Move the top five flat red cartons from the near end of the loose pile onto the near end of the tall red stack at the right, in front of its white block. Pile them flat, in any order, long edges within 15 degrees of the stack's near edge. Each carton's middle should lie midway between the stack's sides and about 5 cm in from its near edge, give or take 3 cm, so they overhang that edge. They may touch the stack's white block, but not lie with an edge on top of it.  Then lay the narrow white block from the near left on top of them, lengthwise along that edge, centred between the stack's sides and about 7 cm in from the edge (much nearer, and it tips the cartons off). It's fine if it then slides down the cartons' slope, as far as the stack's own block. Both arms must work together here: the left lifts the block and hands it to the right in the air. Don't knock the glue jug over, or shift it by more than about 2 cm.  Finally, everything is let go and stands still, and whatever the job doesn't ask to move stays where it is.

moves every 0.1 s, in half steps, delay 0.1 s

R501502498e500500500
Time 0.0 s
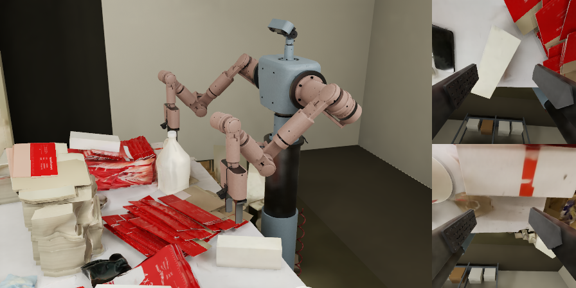C520 R444694787500600500465500594082e480660821 L515694591503600498466503594082e546661628

R505506498503498499500e501502498 L504504499
R510512495506496500500e502504494 L504504499
R515518493511494500500e505506491
R519524490515490501500e507506487
R522528487516488502500e509508486
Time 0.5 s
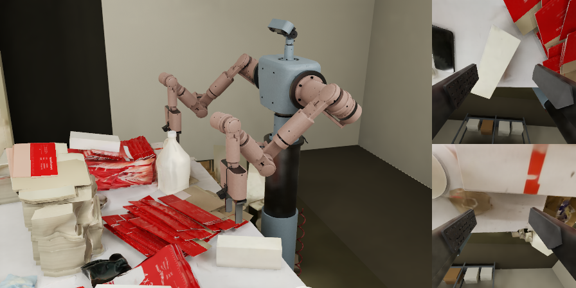C520 R446698786500600507461494592082e481661819 L515694591503600498466502594082e546661628

R526532486518486502500e510510484
R529534485520484505500e513510481
R529534483521482506500e513510481
R531536484524478509500e512510479
R531534484524476511500e514512479
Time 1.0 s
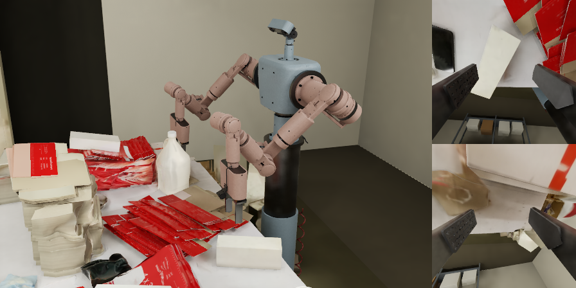C520 R453706782493597525449475583082e484663815 L515694591503600498466502594082e546661628

R530532481523474513500e514510478
R526528480524472517500e514510478
R525524477522470521500e514508478
R525520473520466522500e514508478
R522516469518464521500e514506479
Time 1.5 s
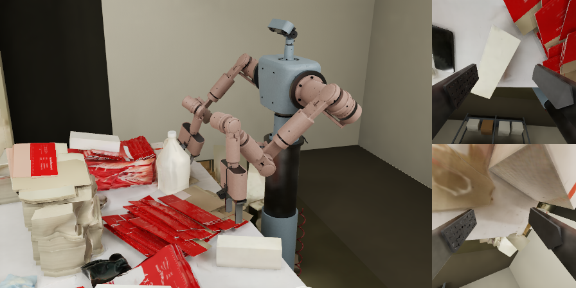C520 R459714777469586540438450560082e487666809 L515694591503600498466502594082e546661628

R520512467517462525500e512506479
R520508462514462526500e512504479
R519504458510460527500e509504480
R521500452508458526500e509502482
R522498451506458525500e507502479
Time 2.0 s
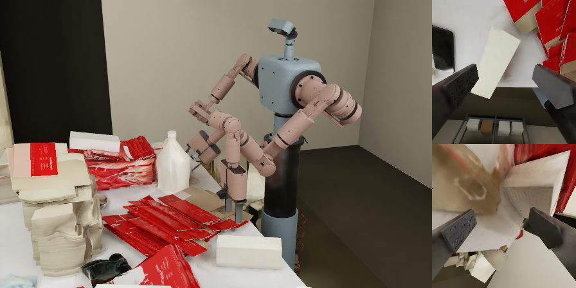C520 R464716767437570533437429530082e490667804 L515694591503600498466502594082e546661628

R525496449502458524500e505500480
R527492448499458525500e504498482
R530490447498458523500e503498480
R532488448497460520500e502498482
R533488450497462520500e502498482
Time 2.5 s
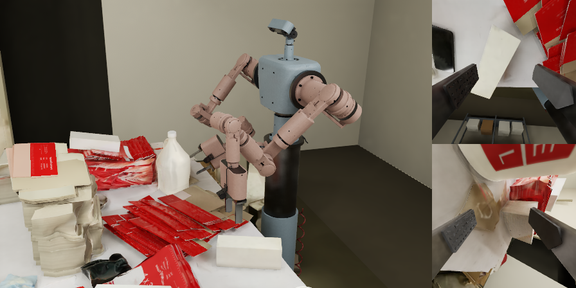C520 R470714753415553504448415508082e492667799 L515694591503600498466502594082e546661628

R535488455496464518500e500496481
R534490459495466513500e499496485
R532490465496470511500e498496487
R530490470496474511500e500496487
R528492476497478509500e500498489
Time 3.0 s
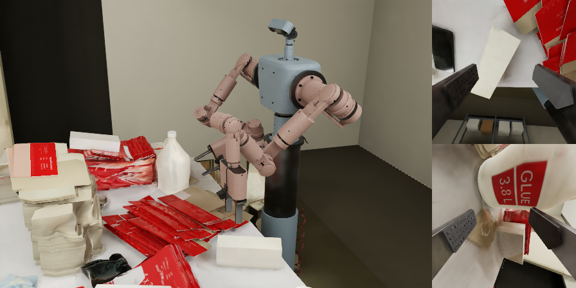C520 R479710742412540475460408497082e492666794 L515694591503600498466502594082e546661628

R522494480497482508500e499498491
R515498488499488504500e498498493
R508500496499494502500e499498497
Re500500500
hold
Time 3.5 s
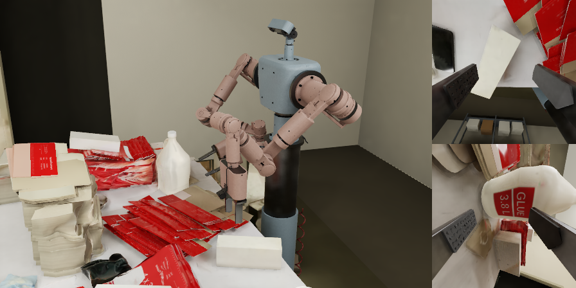C520 R484709738414534463465406495082e492665792 L515694591503600498466502594082e546661628

hold
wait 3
R500498489497494501500e494494498
R500492458492480506500e481480489
R502486424488462510500e463460478
R508484405488444515500e451440472
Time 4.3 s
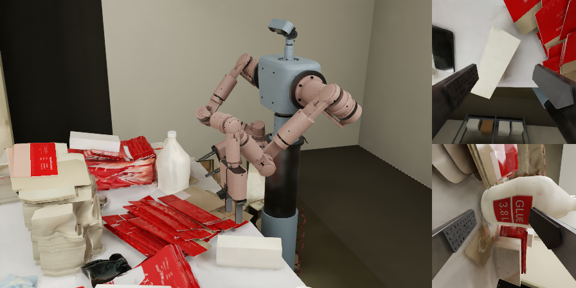C520 R484708732417531453467406495082e489662791 L515694591503600498466502594082e546661628

R515488405492434516500e444424465
R518500419499432515500e445414463
R516514442507436515500e451412463
R510522467512444513500e463418468
R501522485513458511500e471432475
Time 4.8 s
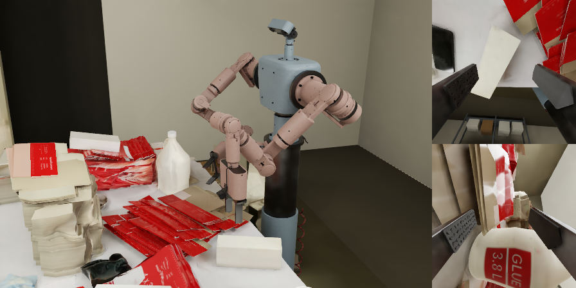C520 R489709712454523414483403483082e477644783 L515694591503600498466502594082e546661628

R495514496510476508500e485456484
R496504499505490504500e494480494
hold
hold
hold
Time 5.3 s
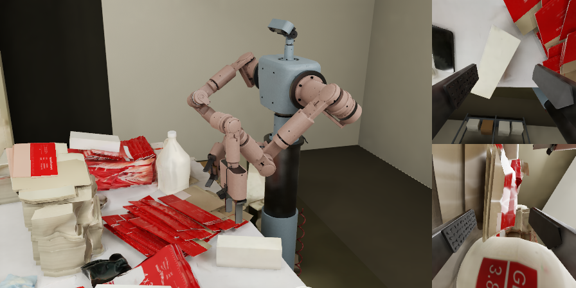C520 R488712711467526409491403475082e473636780 L515694591503600498466502594082e546661628

hold
R497506490
R495514483500502500500
R497516480e498518523
R497514480500504500500e496520530
R490510481
R490506480
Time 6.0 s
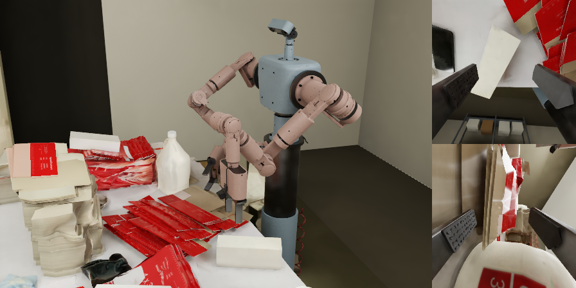C520 R487714706465526410491403476082e473638783 L515694591503600498466502594082e546661628

R491502478
R491502478e493504521
R492502476e492506527
R488502481
R490502480
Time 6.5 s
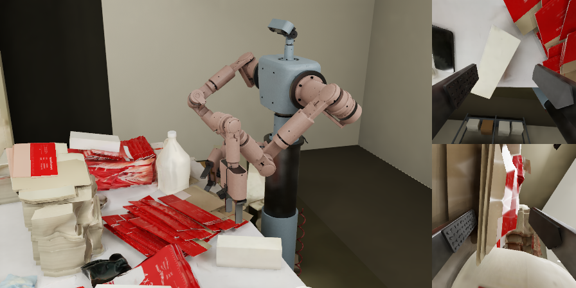C520 R485716701465526410491404475082e473639785 L515694591503600498466502594082e546661628

R491504478
R491504478e497506514
R491502478e497508520
R491502488498500499460
R497500497500500500460
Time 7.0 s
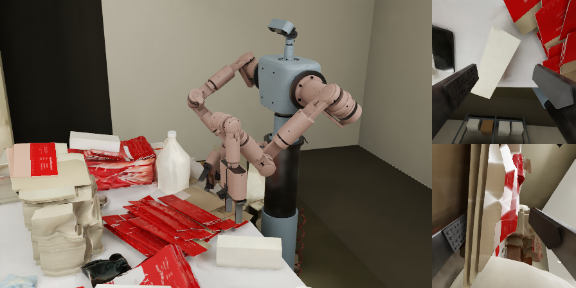C520 R483716695465526410491403476070e473639786 L515694591503600498466502594082e546661628

R499500502500500500460
R500500500500500500460
R500500500500500500470
R500500500500500500487
R500500500500500500493
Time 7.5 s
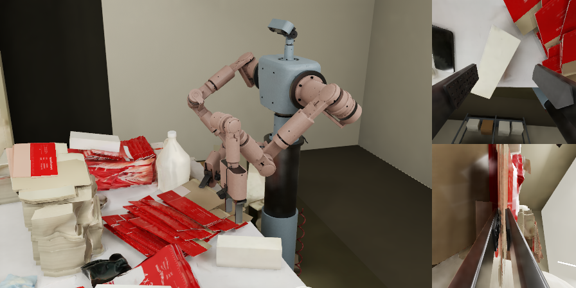C520 R483716695465526410491403476008e473640786 L515694591503600498466502594082e546661628

R500500500500500500493
R500500500500500500493
R503492499
R505482498
R508478496
R506478496
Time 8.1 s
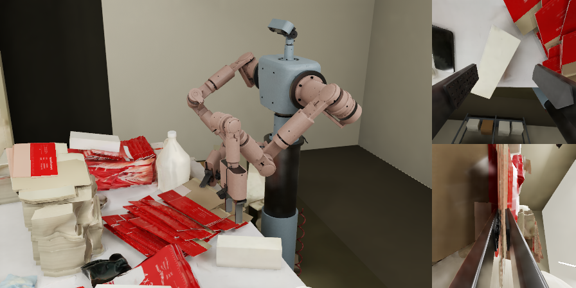C520 R484715695465527410490404475007e472639786 L515694591503600498466502594082e546661628

R506478494e493494514
R506478494e491496518
R503476497
R503478497
R504478495
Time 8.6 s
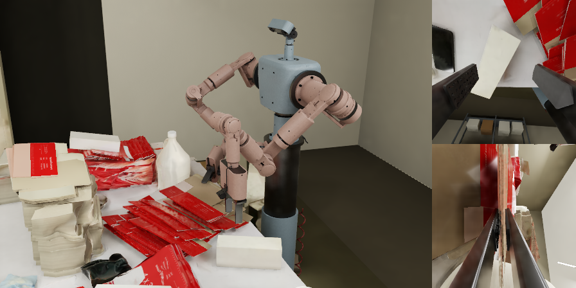C520 R486709694466527410490404475007e471636787 L515694591503600498466502594082e546661628

R506478496
R503484497e495496509
R501494498e497502509
hold
hold
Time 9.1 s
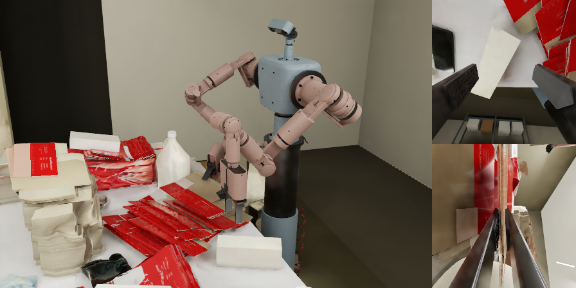C520 R487706693465526410491404475007e470634788 L515694591503600498466502594082e546661628

hold
R499496497e498494499
R495484490499496497493e492476493
R489468477497492497493e485452488
R482452466496488499493e483432483
R480438461497484497493e480410478
R480430461499482497493e483390477
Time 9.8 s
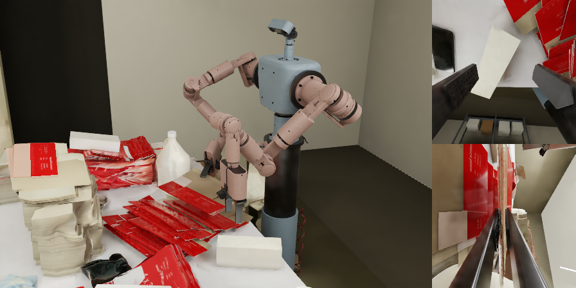C520 R484699688472526407489403476007e468623785 L515694591503600498466502594082e546661628

R477420462503482499493e490372475
R475418468505482498493e500360477
R470412472509484499493e511350481
R471414481515486501493e525344483
R467414492516490502493e541342487
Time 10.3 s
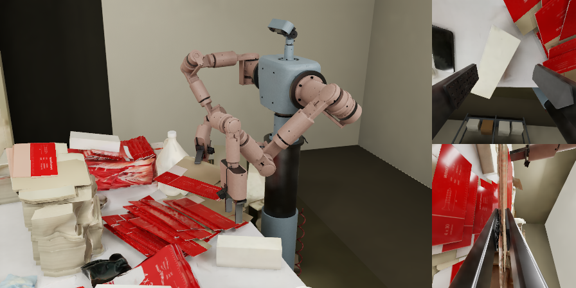C520 R479679680488531406488405470007e468590780 L515694591503600498466502594082e546661628

R461416503518494502493e554346492
R457418512520498503493e566356498
R453418519521502507493e578366502
R452420527521508507493e583378504
R452422532519512507493e586394510
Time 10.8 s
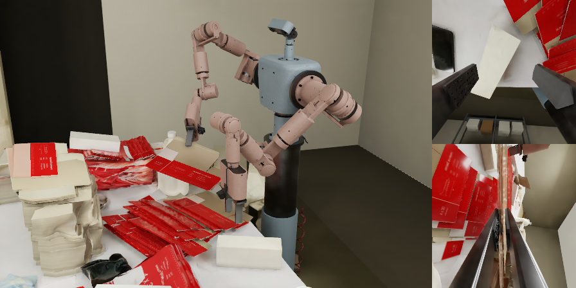C520 R469660683489548413487413453007e483554779 L515694591503600498466502594082e546661628

R456430533514512507493e581414510
R459438532513514507493e573432509
R466446528511512506493e565446508
R475458521507510505493e549462507
R487476512503506503493e528480504
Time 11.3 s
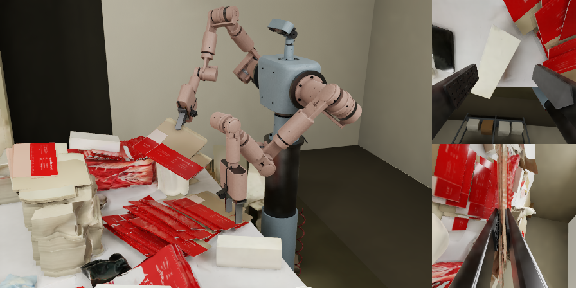C520 R459645691477558422484419444007e500535781 L515694591503600498466502594082e546661628

R494490506e512492502
hold
hold
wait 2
R491496501497502501494e494502504
R466486511490504499494e474508520
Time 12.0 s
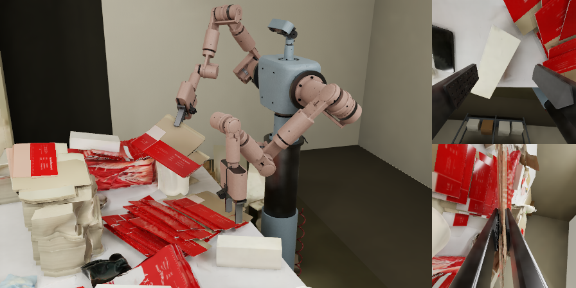C520 R458643693475558423484419444007e502534783 L515694591503600498466502594082e546661628

R432478529480510497493e444518544
R399480555473514499494e418532568
R375490587468520495494e401548588
R362506625468524495493e396564607
R363532663470530496494e399582623
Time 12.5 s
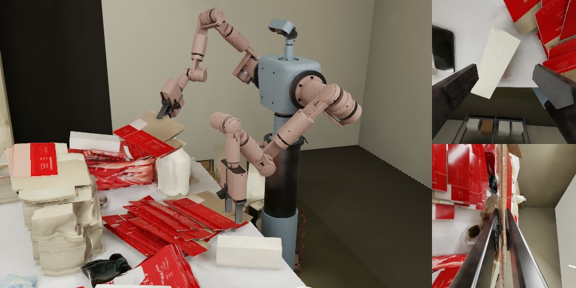C520 R435637706467540415477409466007e486541797 L515694591503600498466502594082e546661628

R377554700472532496494e409596635
R402576731474534495494e426606641
R438590743480534495494e450608639
R475596748487532495494e472604637
R508590739491528495494e492594629
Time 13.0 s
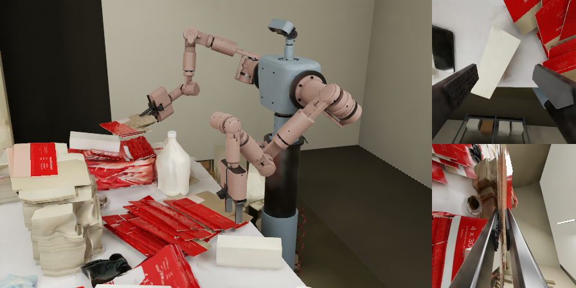C520 R410652760444522420470405495007e468565830 L515694591503600498466502594082e546661628

R533578711494524494494e507578611
R543560677496520494494e516562593
R540544631498516495494e516544567
R528526576499508497494e512524538
R513510530e505510515
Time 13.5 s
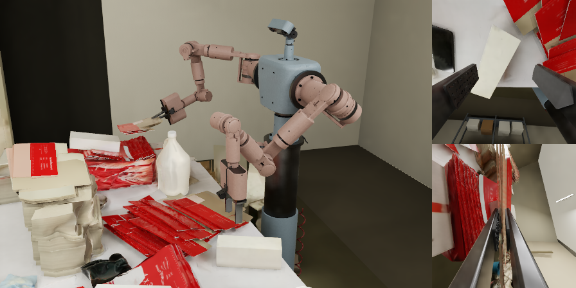C520 R418668805432521430466406505007e469581854 L515694591503600498466502594082e546661628

R504502508
hold
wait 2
R498512499509500503494
R496522499516498508494
R497528497516496508494
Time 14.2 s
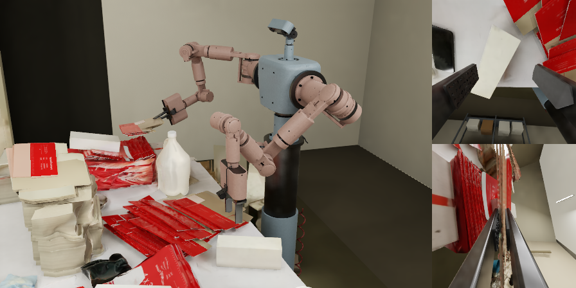C520 R419670807431522431468405501007e469583855 L515694591503600498466502594082e546661628

R499528497514496507494
R498528499511498506494
R498528499509498505494
R500528500506498502494
R500528500
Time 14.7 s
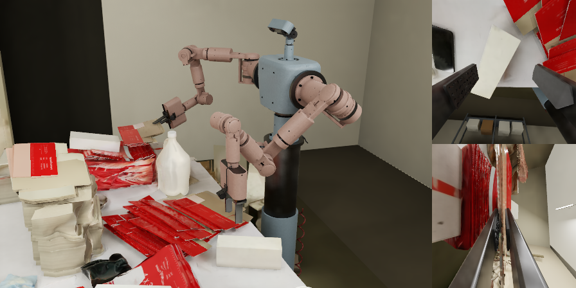C520 R418677806432526431474404490007e467587853 L515694591503600498466502594082e546661628

R500528500
R500528500
R500526500
R496524499
R494522498
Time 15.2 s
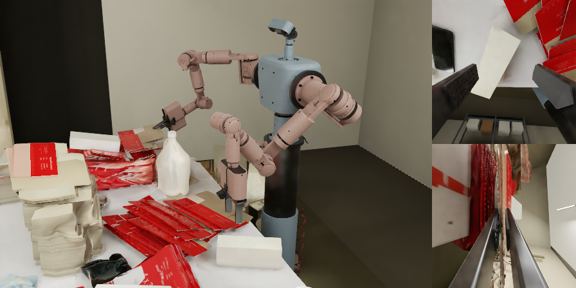C520 R418683806432526431474404489007e466593852 L515694591503600498466502594082e546661628

R492518497
R494518498
R493518495
R492518497
R492518497
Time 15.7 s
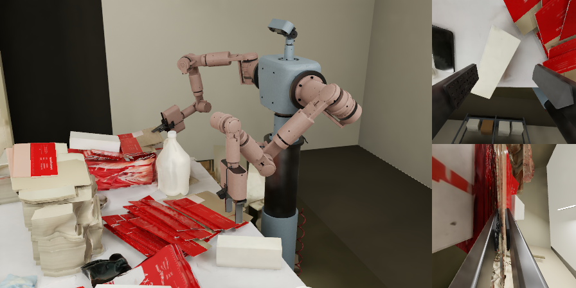C520 R416688805432526431474404489007e465598851 L515694591503600498466502594082e546661628

R496510499500500500520
R500504500500500500520
R500500500500500500508
hold
hold
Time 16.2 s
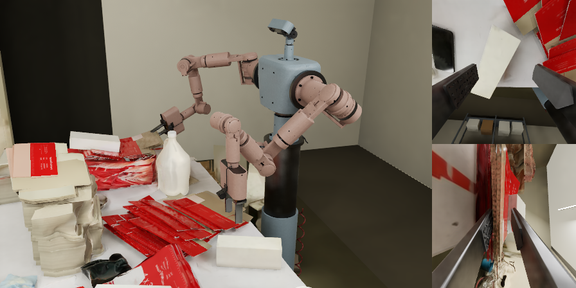C520 R415690805432526431474404489026e465600851 L515694591503600498466502594082e546661628

hold
R509498503500496500512
R520496505500492500512
R523494508502490501516
R523494508502490501512
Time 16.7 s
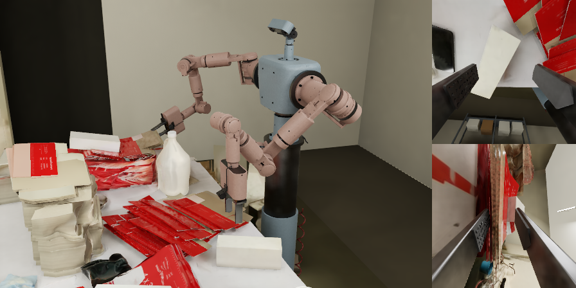C520 R417689805434525429475404489041e465599851 L515694591503600498466502594082e546661628

R523494508500490500515
R523494508500490500511
R513496505
R511496504500496500512
R515496505500494500512
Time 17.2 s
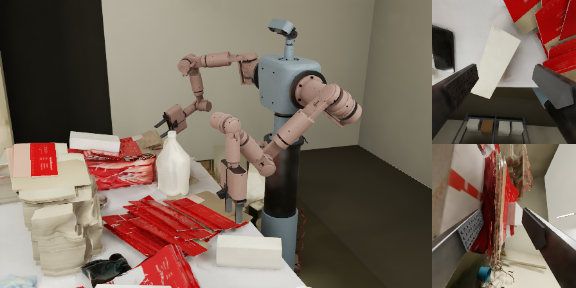C520 R422687807440526424476404487064e466599853 L515694591503600498466502594082e546661628

R515496505500494500500
R515494505500494500510
R519490507500492500510
R513482505
R505478504
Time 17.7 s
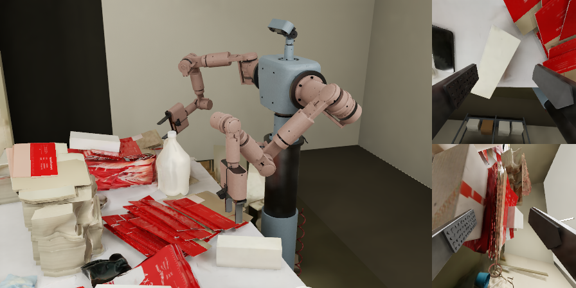C520 R426685808445526421477404485081e466598855 L515694591503600498466502594082e546661628

R502474501
R502474501
R502484501
R500494500
hold
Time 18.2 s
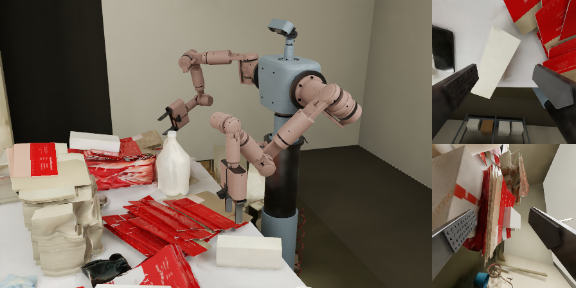C520 R427680809445526421477404485081e467594854 L515694591503600498466502594082e546661628

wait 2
R534528457505486498500e490514481
R617582368511452493500e469544438
R695610311510428489500e460572405
R680584348505440491500e470564417
R588536432502472494500e488530462
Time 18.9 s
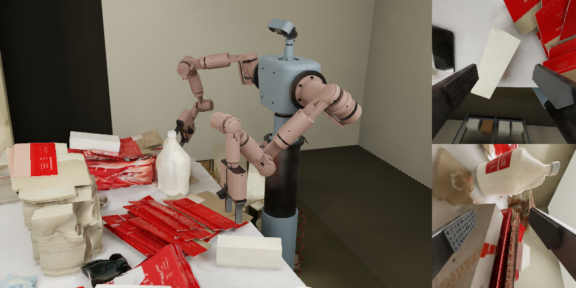C520 R453695783476532409481406472081e462601844 L515694591503600498466502594082e546661628

R520508486501494498500
hold
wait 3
R509516474499494502500e497512484
R536550407502478507500e491542448
R572582335502464511500e489570405
